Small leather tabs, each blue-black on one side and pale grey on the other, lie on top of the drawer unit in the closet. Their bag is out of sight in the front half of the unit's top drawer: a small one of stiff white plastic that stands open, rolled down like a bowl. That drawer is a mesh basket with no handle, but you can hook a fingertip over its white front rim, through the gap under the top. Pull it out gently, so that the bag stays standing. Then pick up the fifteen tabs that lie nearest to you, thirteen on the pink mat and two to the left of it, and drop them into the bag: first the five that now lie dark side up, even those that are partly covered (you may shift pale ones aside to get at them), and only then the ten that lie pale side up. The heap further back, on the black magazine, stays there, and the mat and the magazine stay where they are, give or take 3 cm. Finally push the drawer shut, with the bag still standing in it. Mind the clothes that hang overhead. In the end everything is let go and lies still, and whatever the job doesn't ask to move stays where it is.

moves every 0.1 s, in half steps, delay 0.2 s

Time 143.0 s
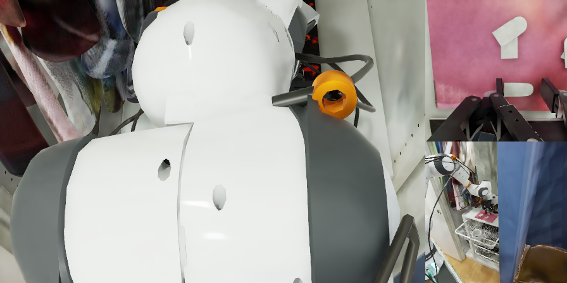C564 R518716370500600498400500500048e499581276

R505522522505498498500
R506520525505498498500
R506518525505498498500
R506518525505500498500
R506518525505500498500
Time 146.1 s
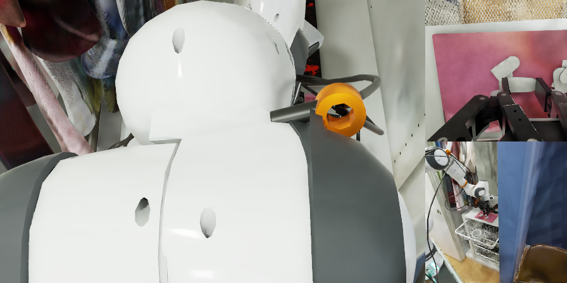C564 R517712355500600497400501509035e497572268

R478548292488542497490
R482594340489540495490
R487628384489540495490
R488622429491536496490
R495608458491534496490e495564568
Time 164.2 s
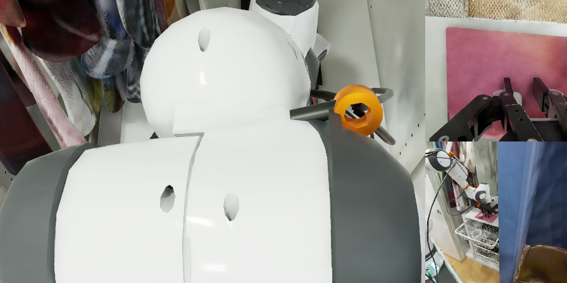C564 R521717358501600501400501495030e500574270

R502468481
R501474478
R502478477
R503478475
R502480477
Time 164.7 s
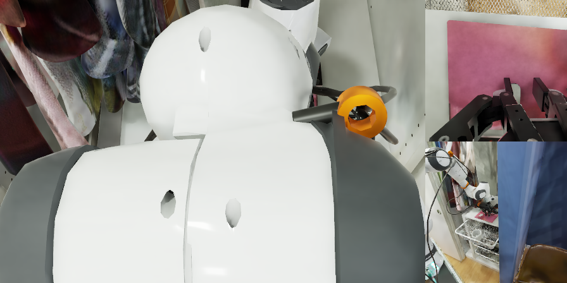C564 R521714360500600502400501496030e500573270

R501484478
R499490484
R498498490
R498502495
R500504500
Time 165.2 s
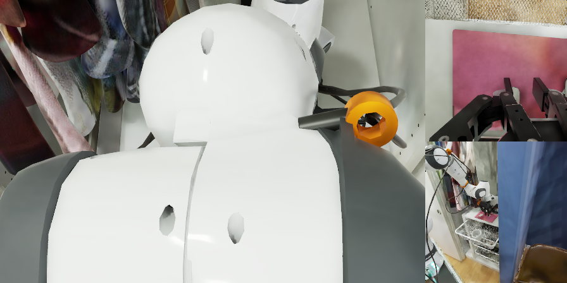C564 R522711357500600500400500495030e500571268

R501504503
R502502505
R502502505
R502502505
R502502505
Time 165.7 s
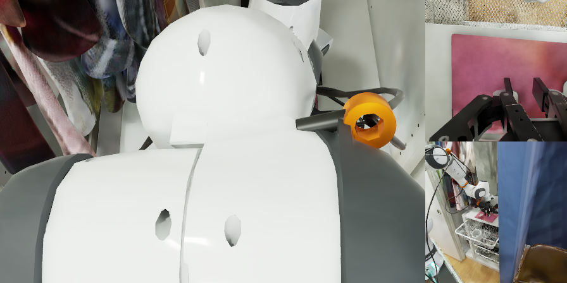C564 R521712356501600500400501496030e500571267

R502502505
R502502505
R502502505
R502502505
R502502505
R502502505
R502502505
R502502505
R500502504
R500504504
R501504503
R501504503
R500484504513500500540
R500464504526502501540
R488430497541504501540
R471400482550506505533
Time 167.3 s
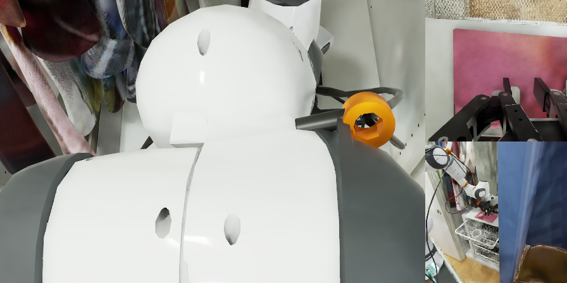C564 R522711358502600503400502496037e500570266

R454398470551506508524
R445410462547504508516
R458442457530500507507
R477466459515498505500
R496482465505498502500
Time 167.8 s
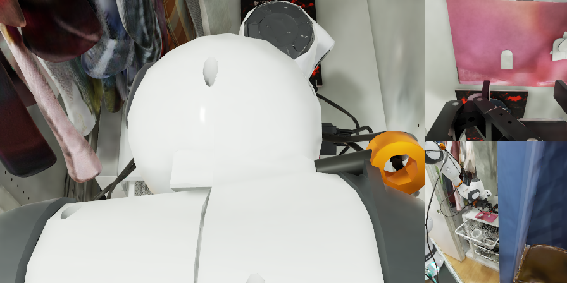C564 R518698362503594533400503501075e501563258

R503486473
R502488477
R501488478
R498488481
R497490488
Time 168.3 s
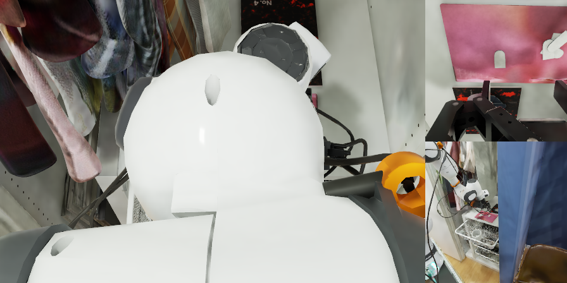C564 R517696359502593537400502502075e501560254

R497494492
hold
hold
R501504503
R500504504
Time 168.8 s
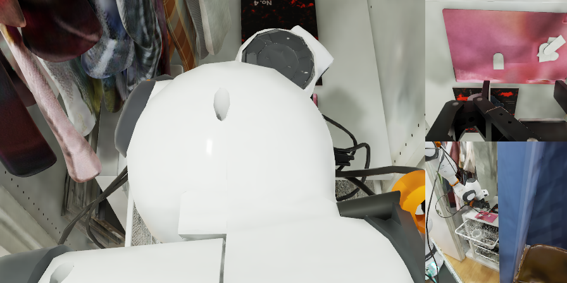C564 R516695357501593538400501500075e502559252

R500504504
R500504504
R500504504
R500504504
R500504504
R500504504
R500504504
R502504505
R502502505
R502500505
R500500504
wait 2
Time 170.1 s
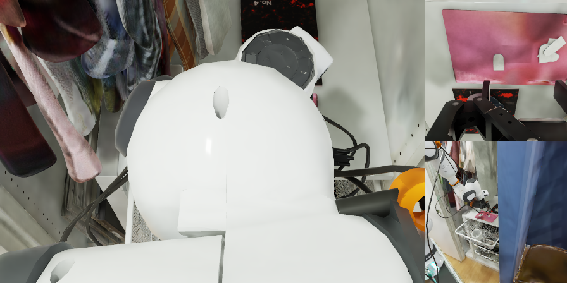C564 R516695357501593537400501500075e502559252

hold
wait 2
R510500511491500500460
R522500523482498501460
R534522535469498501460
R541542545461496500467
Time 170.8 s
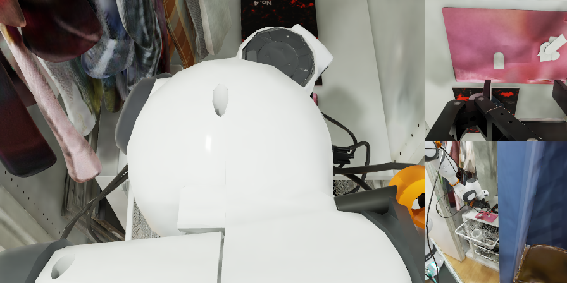C564 R517695358501593536400501500068e502560253

R535572538455498497476
R527598528453498496486
R519596517457498494495
R515582511461498493500
R515552507472500494500
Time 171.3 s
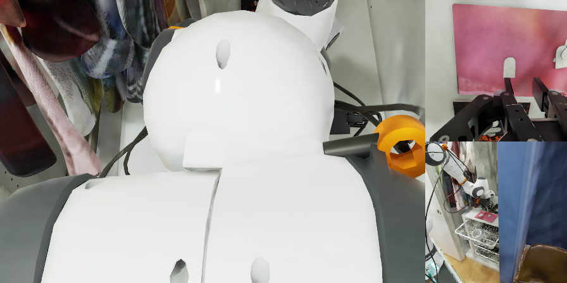C564 R521704363498599515400498497030e501567263

R515526505483500494500
R517516501489502495500
R515514496491502496500
R514516493491502496500
R512516492493502497500
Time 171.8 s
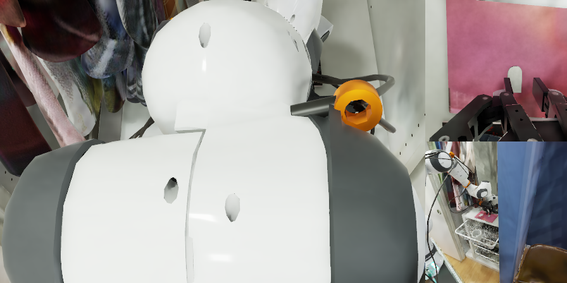C564 R522714365499600503400499496030e500576272

R510514492493502497500
R508512493495502498500
R508510493495502498500
R505508494
R504506495
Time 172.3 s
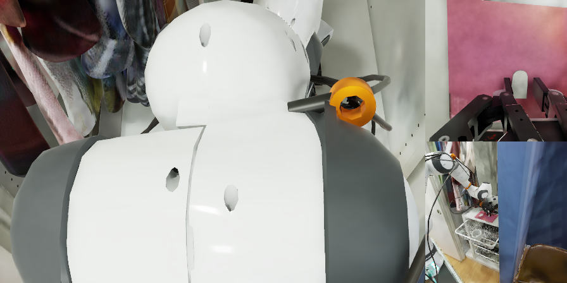C564 R523717365499600502400499496030e500578274

R504508495
R504508495
R504508495
R504508495
R504508495
R504508495
R504508495
R504508495
R504508495
R504508495496502498470
R504508495496502498470
R502510495496502498472
R496510494496500498482
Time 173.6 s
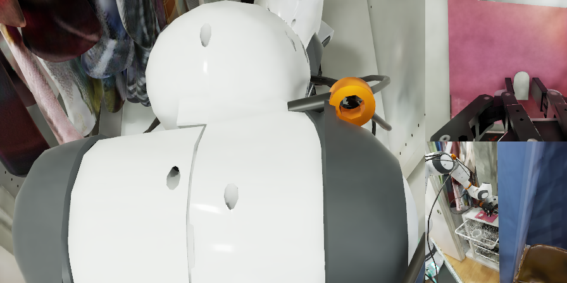C564 R523717365500600502400500496023e500578274

R494510493496500498483
R494510493496500498483
R494510493496500498483
R494510493
R494510493
R494510493
R492480488
R493452481
R481442434495508498490
R472432384492514499490
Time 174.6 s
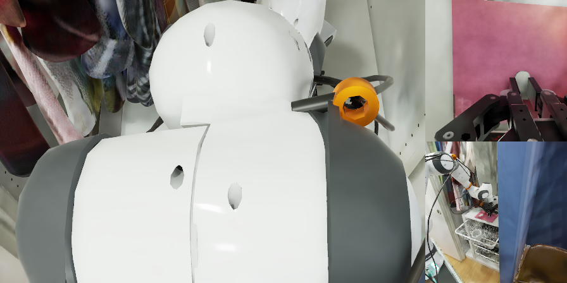C564 R524717365500600502400500496017e500577273

R463440334490520498490
R461448305487526499490
R459468295488530497490
R461484296490532498490
R466526318493534497490
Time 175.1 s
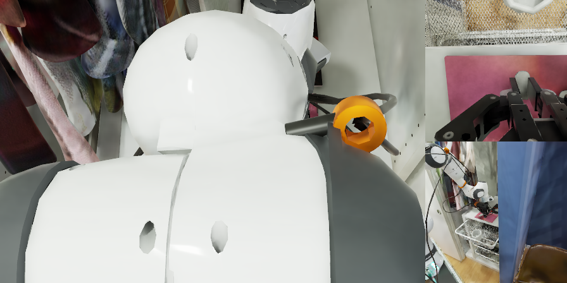C564 R519712348501600496400501506017e498569265

R472560340493536497490
R482600384493536497490
R489630423493534497490
R497622459495532496490
R503606479495528496490
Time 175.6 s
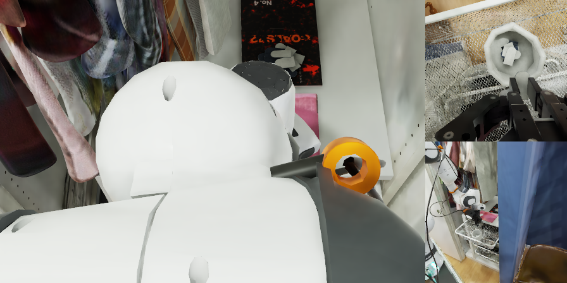C564 R513722319500599488404504526017e496564259

R506564496497520497490
R507528510501514498490
R505504513503508499490
R503492512504506500490
R501490507504506502490e514490493
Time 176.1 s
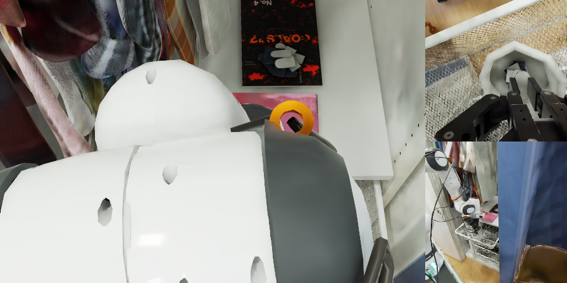C564 R512739314501599483407508537017e493574270

R503490503504506502490e514490493
R502490501
R503490499
R498490499
R495490496
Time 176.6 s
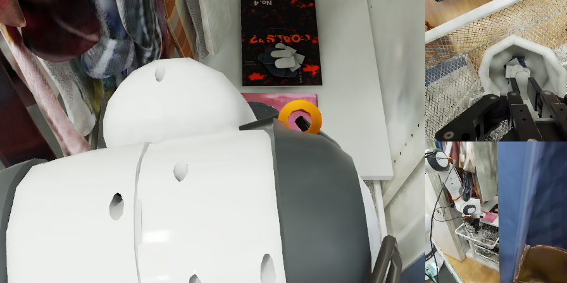C564 R513739316501599484408507539017e494575270

R496492494
R500496491
R501498492
R502500495
hold
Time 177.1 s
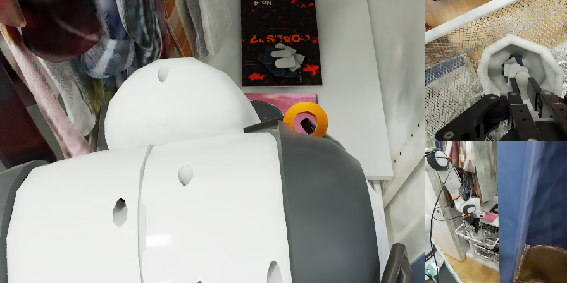C564 R512738316500599485409506540017e495574269

hold
hold
hold
R502500501498498499521
R502500501498498499521
R502472501501502498521
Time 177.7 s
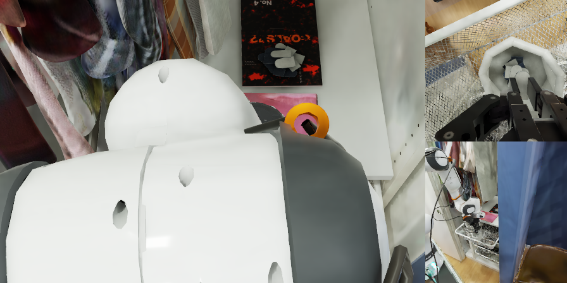C564 R512738315500599485409506540017e495573269

R502446501501504498513
R499394502502512496500
R496352500502520496500
R475336526502528496500
R458338549503534497500
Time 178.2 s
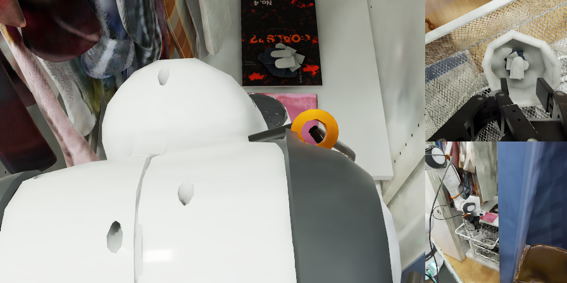C564 R514731318502599487410507542038e495569265

R441386587506536496500
R433436619505538494500
R433484643503536493500
R434518659500536489500
R446544638498532490500
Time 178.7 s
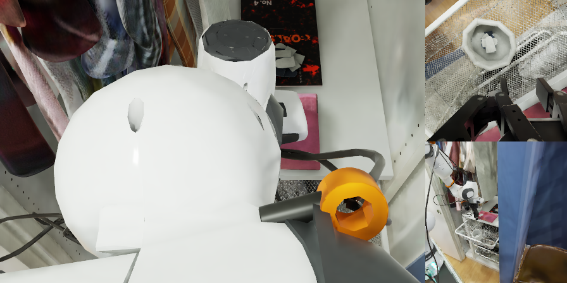C564 R506706331501600494421505561038e494559252

R456560612497530492500
R470556570496520494500
R479542541495512498500
R483524523494506499500
R483512514495504502500
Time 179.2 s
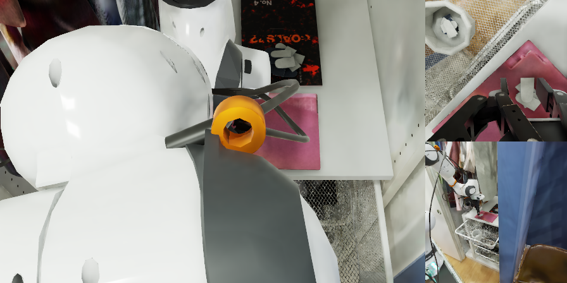C564 R499710351506600496433506574038e487568262

R482508510
R484508506
R487510505
R491510505
R497508503
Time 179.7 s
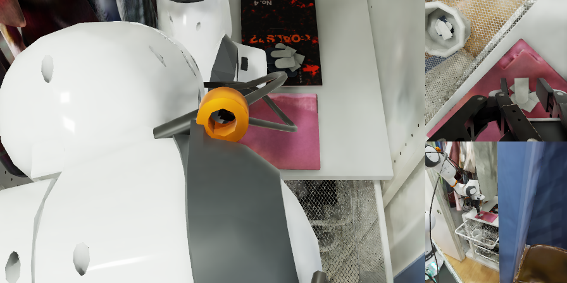C564 R498711353505600495435507576038e485571264

hold
R504498500
R505496498
R503496497
R499496497
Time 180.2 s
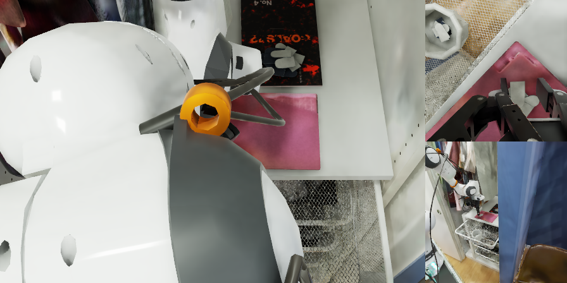C564 R497713353505600494435508576038e484572265

R499496497
R497496497
R499496497
R499496497
R499496497
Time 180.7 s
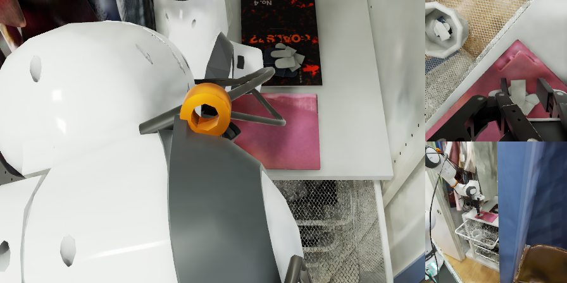C564 R497713353505600494435508576038e484572265

R499496497
R499496497
R499496497
R500498496
R500500496
R500500496
R500502496
